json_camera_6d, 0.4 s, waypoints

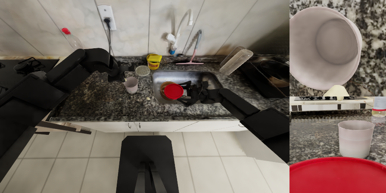R 201 -26 476, -98 -16 9, 18 -85 49, 98. L -124 -100 474, 26 25 93, 4 96 -27, 17. Base. Camera 520, 0 -50 -87
{"right": {"position": [0.201, -0.026, 0.476], "rotation": [0.002, -0.499, -0.867, 0.180, -0.852, 0.491], "gripper": 0.098}, "left": {"position": [-0.124, -0.100, 0.474], "rotation": [0.964, -0.107, -0.243, 0.039, 0.962, -0.269], "gripper": 0.017}, "base": [0.000, 0.000, 0.000]}

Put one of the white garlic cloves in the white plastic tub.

{"right": {"position": [0.201, -0.026, 0.476], "rotation": [0.003, -0.499, -0.866, 0.182, -0.852, 0.492], "gripper": 0.094}, "left": {"position": [-0.107, -0.115, 0.504], "rotation": [0.934, 0.239, -0.266, -0.317, 0.897, -0.307], "gripper": 0.012}, "base": [0.000, 0.000, 0.000]}
